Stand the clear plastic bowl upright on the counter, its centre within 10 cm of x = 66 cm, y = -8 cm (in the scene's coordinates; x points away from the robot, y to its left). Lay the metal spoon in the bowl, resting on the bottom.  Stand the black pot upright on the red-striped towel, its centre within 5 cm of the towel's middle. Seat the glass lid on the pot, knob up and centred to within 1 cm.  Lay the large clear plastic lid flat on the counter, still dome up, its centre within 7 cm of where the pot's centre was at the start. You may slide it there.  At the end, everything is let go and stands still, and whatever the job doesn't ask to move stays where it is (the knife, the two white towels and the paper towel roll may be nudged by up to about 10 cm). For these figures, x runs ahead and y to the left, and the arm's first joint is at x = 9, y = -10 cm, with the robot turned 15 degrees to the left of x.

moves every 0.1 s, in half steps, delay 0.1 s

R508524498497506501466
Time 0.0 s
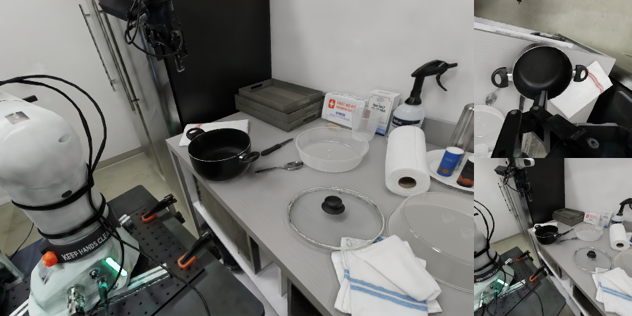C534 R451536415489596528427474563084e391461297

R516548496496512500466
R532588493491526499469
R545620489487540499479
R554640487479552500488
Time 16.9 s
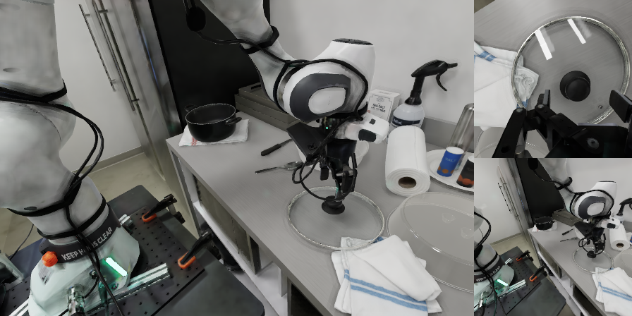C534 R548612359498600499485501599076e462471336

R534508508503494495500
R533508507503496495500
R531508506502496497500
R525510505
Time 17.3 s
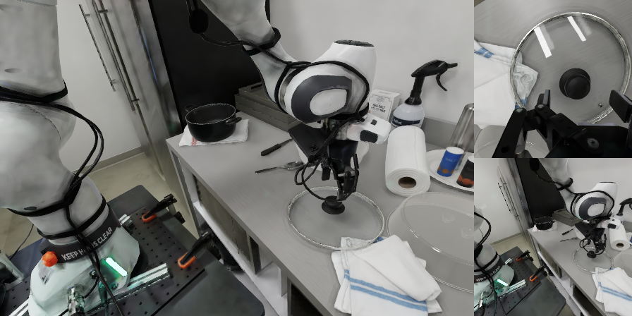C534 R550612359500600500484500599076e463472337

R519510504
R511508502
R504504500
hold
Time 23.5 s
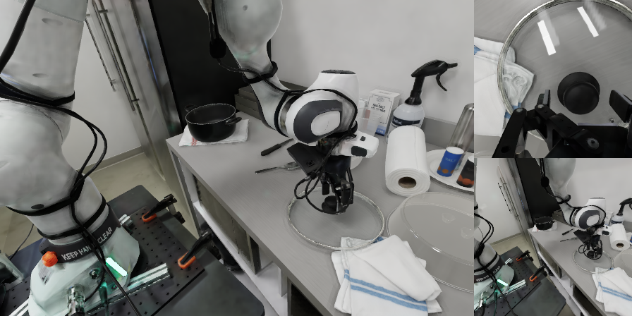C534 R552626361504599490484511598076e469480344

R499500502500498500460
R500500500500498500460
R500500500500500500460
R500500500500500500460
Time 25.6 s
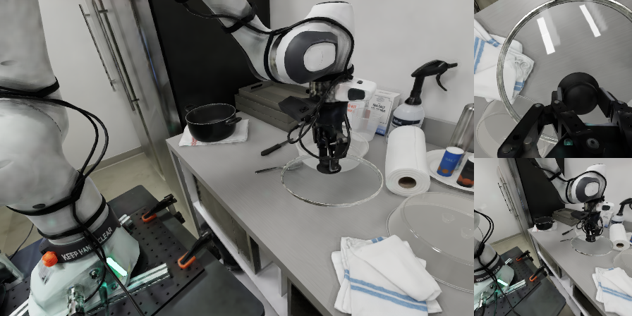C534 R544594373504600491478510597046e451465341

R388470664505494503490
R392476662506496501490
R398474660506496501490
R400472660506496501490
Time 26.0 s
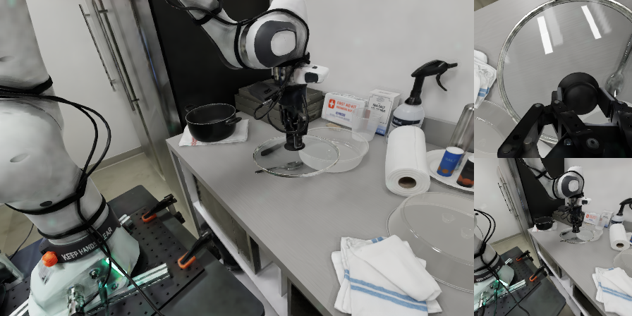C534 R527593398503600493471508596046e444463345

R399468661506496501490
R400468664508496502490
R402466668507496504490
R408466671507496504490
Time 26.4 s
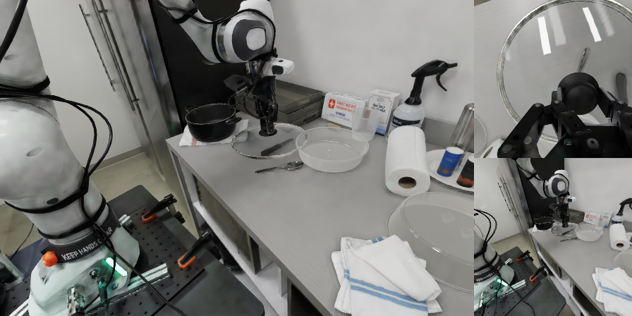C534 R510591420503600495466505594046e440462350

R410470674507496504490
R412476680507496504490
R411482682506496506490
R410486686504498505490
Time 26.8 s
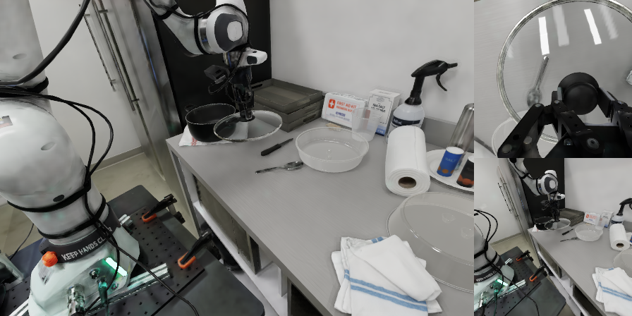C534 R494587443503600498460503592046e438464356

R409486688504498505490
R411486689
R411488689502502504490
R413488690
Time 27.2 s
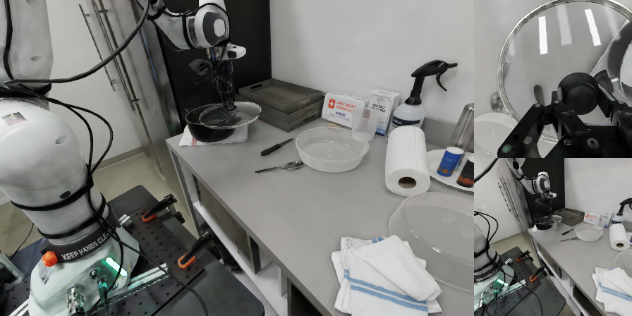C534 R478585467501600500457500590046e437470366

R416490687
R417492686
R426500675
R433508662
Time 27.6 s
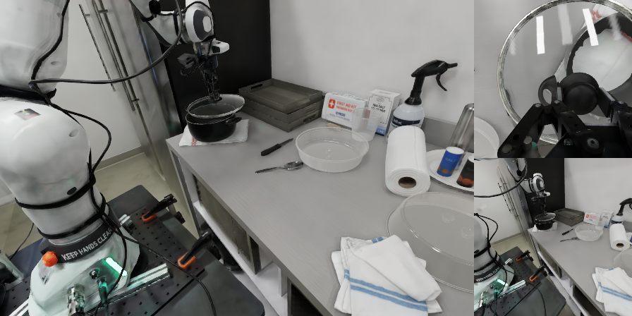C534 R465583487500600500456500590046e436478377

R448524637
R460538616
R481546584
R494548559
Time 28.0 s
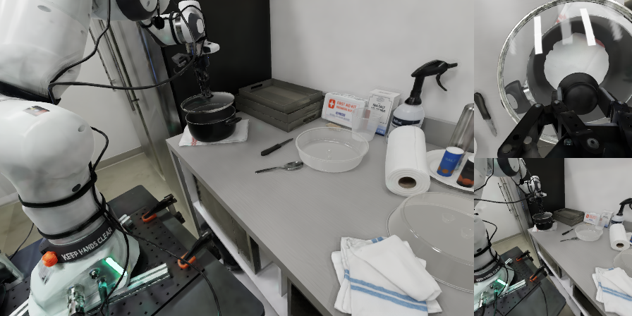C534 R454587505499600500456499590046e435490389

R503534539
R507516527
R505502524
R501494522
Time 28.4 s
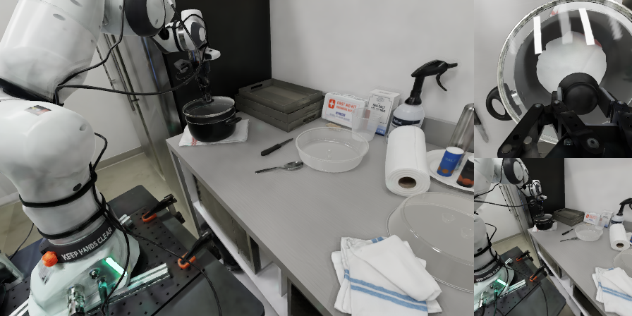C534 R455592507499600500457499590046e435496393

R499494518
R498496515
R498498515
R499500513
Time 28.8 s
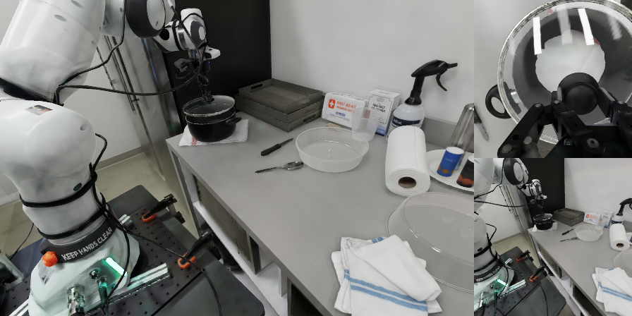C534 R454591509500600500458500591046e434497394

R502500508
R504500505
R504500500
hold
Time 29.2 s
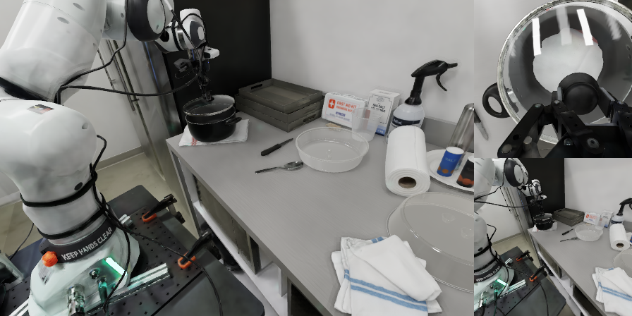C534 R455592510501600500459500591046e433499395

hold
R498498496
R498498496
R499512497501498503490
R501524498
R503536499500498504490
R503546502
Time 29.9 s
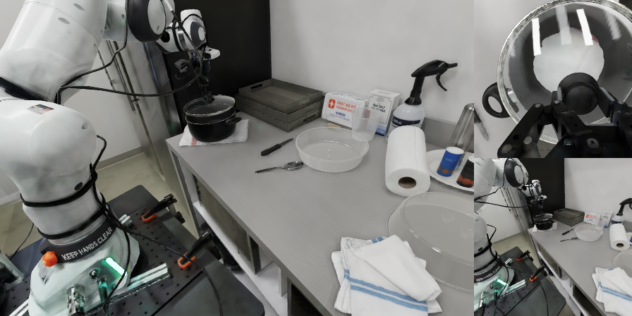C534 R455593510500600499459501591046e434500395

R504548505
R504546509504498505490
R504538514505498503490
R504530514505498503490
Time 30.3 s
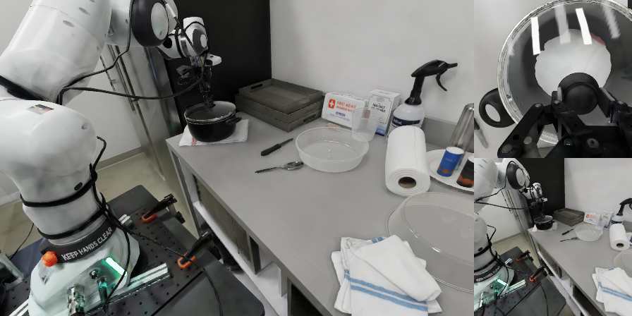C534 R455600509499600497459502591046e434502396

R504518514505496503490
R504514514505496503490
R503514511505496503490
R503514511505496503490
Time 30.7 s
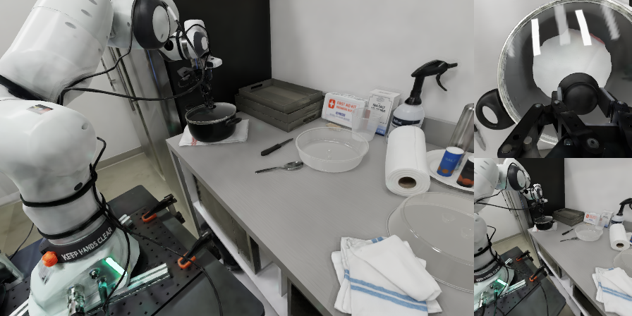C534 R455601509499600498459502591046e434503397

R501512510505496503490
R501512510505496503490
R502510508505496503490
R501508505
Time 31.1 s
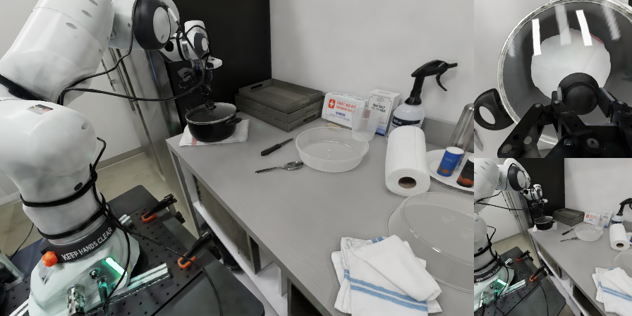C534 R455602510499600499458501591046e435504397

R502504504
R502504504
R501504503
R501504503
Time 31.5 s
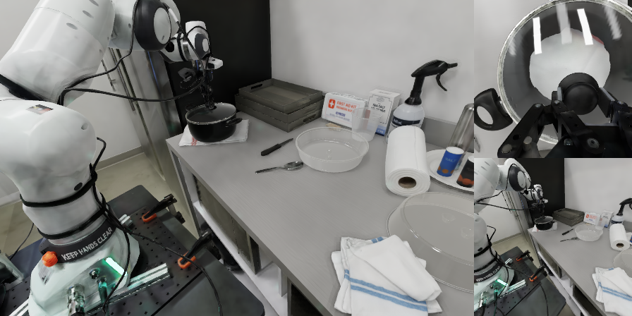C534 R455602510498600499458500591046e435504397

R501504503
R499504502
hold
R499504502501500498521
R499504502501500498521
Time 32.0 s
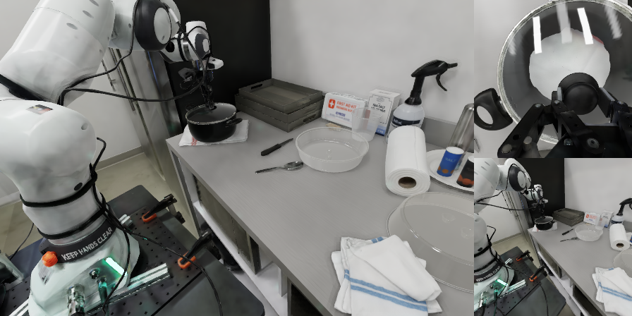C534 R456602510498600499458500591046e435504397

R499504502501500498521
R497504494497502501514
R494504487496502500505
R493504489
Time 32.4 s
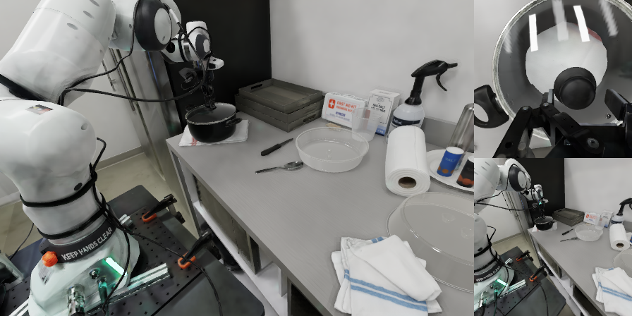C534 R456602512498600502458498591067e435504397

R493502489
R494500490
R495498493
R495496493
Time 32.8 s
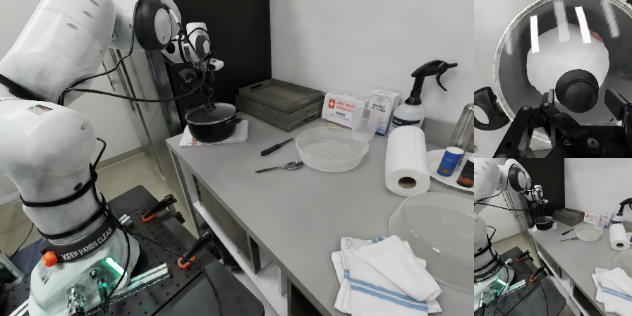C534 R456603511498600501458498591066e435504397

R496494495
R496494495
R500470496
R502448497
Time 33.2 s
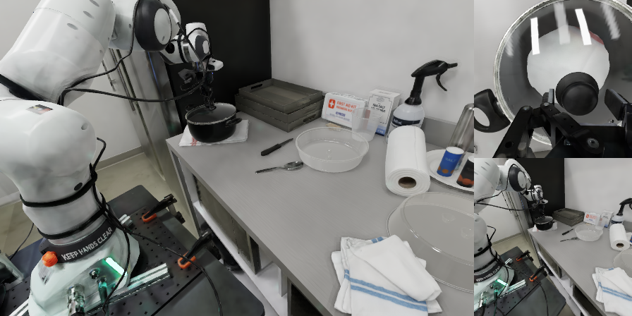C534 R455603511498600500458499591066e435504397

R510424490
R516412481
R536434454500504500500
R558462425499506502500
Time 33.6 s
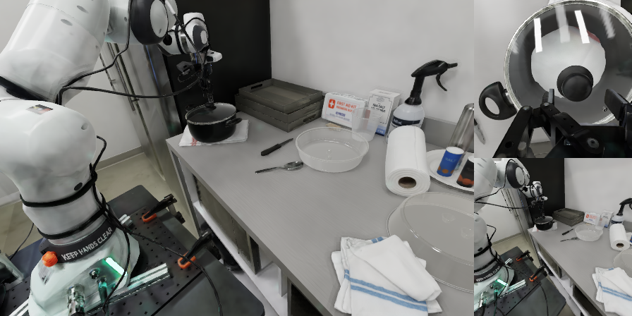C534 R457592510499600500459499591066e435498394

R584496387499510502500
R600514364501512503500
R608522350503514502492
R608522343503514502492
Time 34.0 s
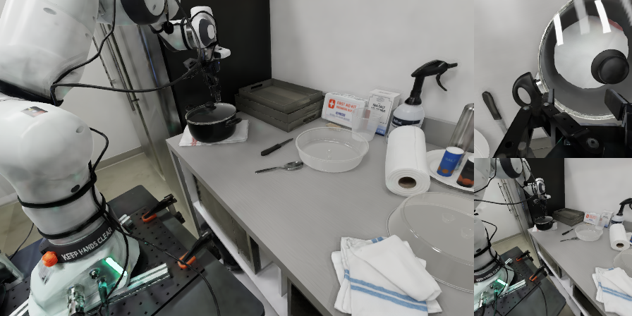C534 R471592494500600498466502594064e439488386

R604518341504514500495
R601516341506514501500
R599514345507514500500
R598514347507516500500
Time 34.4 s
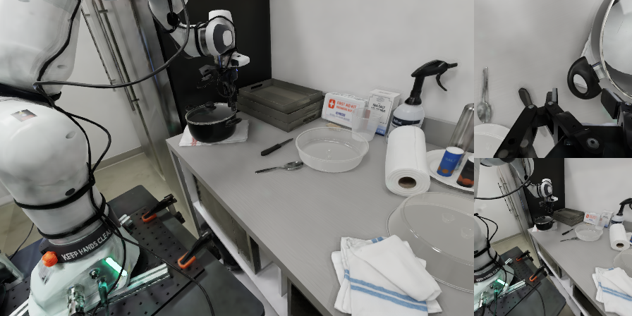C534 R488596471499600497475503597058e443479375

R600514352507516500500
R600514357507514500500
R602516360507512500500
R603516363508512498500
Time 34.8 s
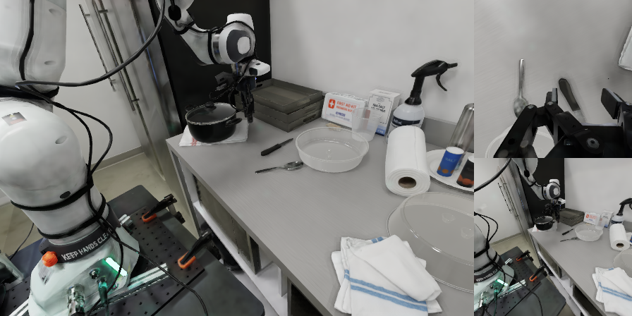C534 R502599450499600496485503599058e446474367

R598536374508510498500
R592552385508508498500
R572578417508504498500
R555596444508502498500
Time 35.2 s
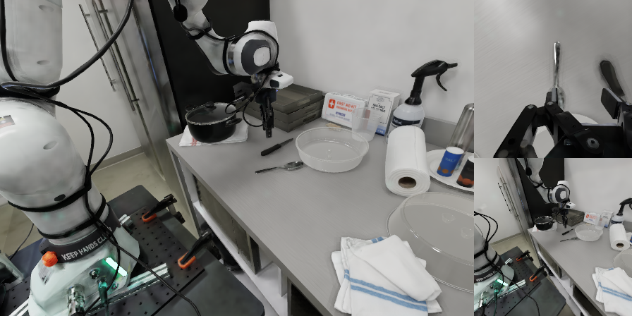C534 R518606426499600497493503600058e450473362

R536604477508498498500
R526604499508496498500
R521586512506496497500
R520570517506496497500
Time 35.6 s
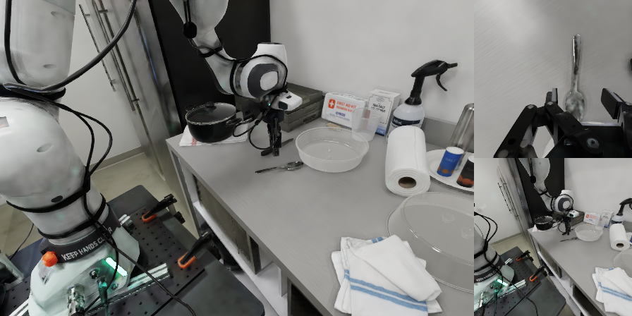C534 R520621421499600498495502600058e455477363

R524542519506496497500
R526522520506496497500
R527508521506496497500
R528504519506496497500
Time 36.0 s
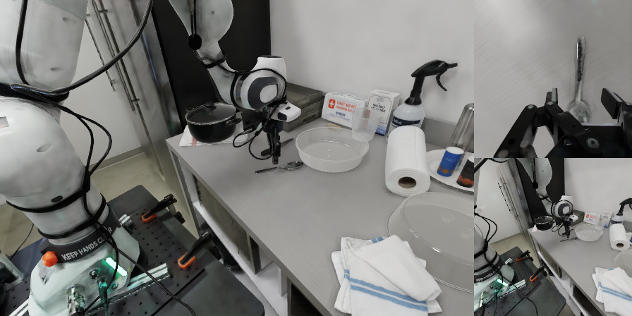C534 R519625421499600498495502600058e457480365

R527504518506496497500
R527504518506496497500
R521506515504496498500
R516508509
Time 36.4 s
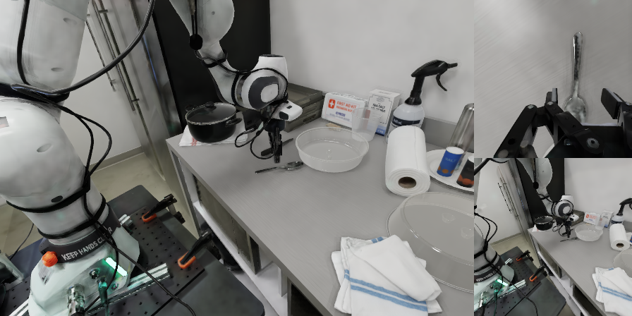C534 R522625423500600500493500600058e458481365

R509506505
R503504502
hold
hold
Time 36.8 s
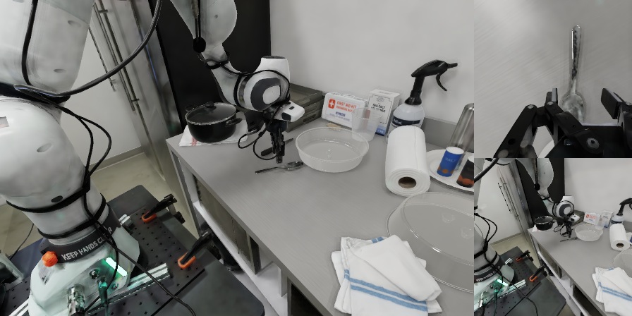C534 R523626423500600500493500600058e458482366

R498496499
R498496499
R498496499
R498496499
R497496498
R497496498
R497496498
R497496498
R497496498
R497496498
R497496498
R497498498
R497498498
R497500498
R497500498
R495516497
R493532496
R495546497
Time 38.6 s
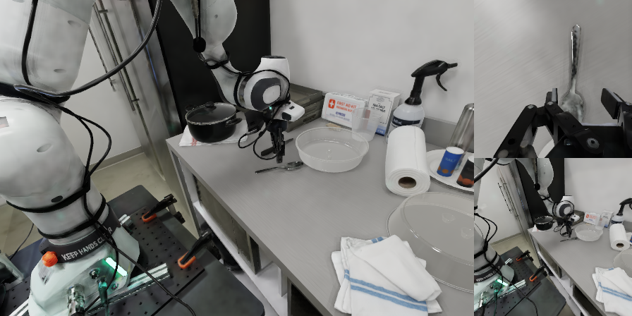C534 R523626423500600500493500600058e459482366

R498554499
R502556504
R506556506501502498500
R508548507
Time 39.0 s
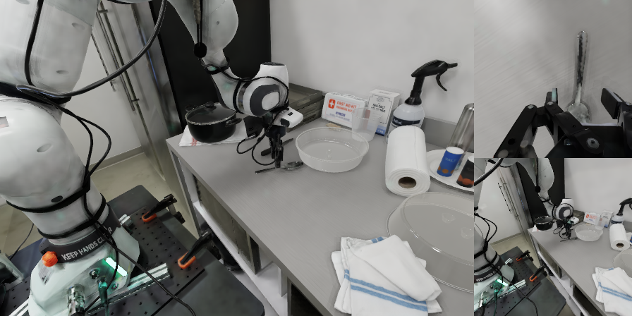C534 R521632422499600499492501600058e460484367

R511540509
R512530511
R515522514
R515518514
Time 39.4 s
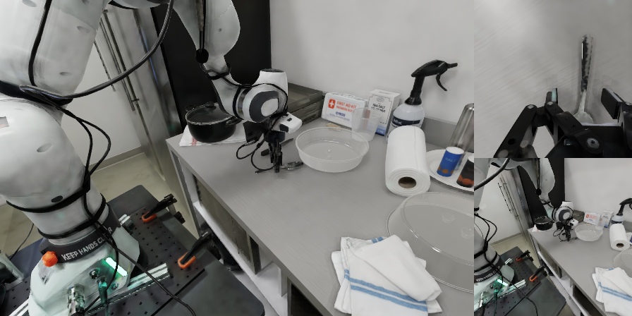C534 R520635421499600499493501600058e461486368

R515516514
R515516514
R515516514
R514516513
R509514508
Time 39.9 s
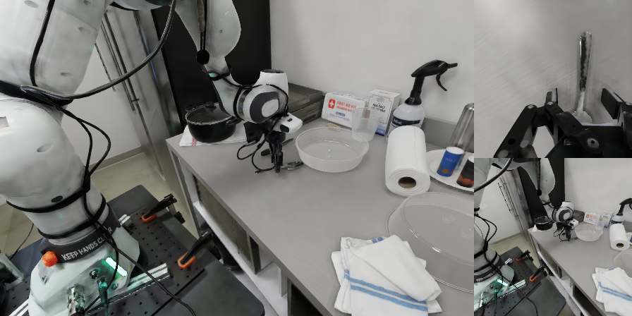C534 R521636422500600500493500600058e461487369

R506508506
R503502502
hold
R498496499
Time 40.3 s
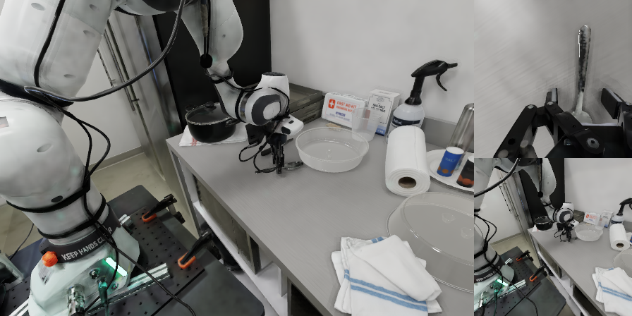C534 R523637423500600500493500600058e462489370

R497496498
R497496498
R497496498
R498496496
R498496496
R498496496
R497496498
R495496497
R495496497
R495496497
R495496497
R495496497
R497498498
R497498498500500500460
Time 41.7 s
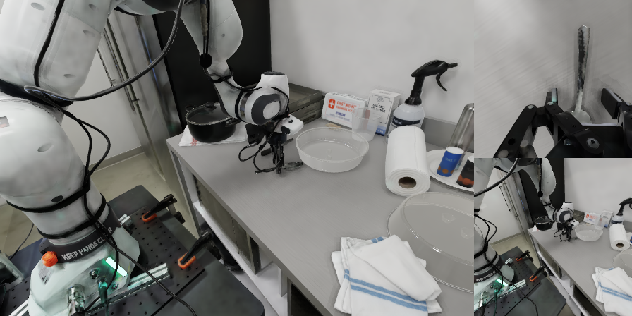C534 R522637423500600500493500600058e462488370

R498500499500500500460
R498500499500500500460
R500500500500500500460
R502500501500500500463
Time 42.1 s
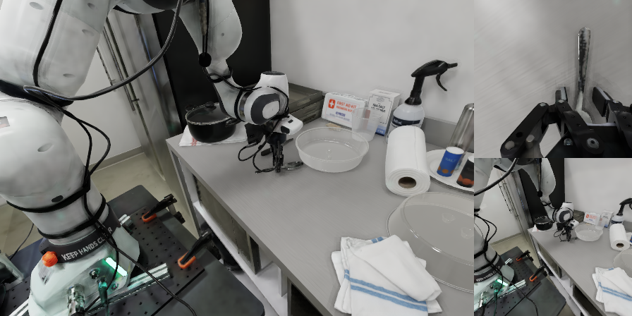C534 R522637423500600500493500600028e462488370

R502500501502500501473
R502500501502500501482
R502502501500500500490
R502502501500500500491
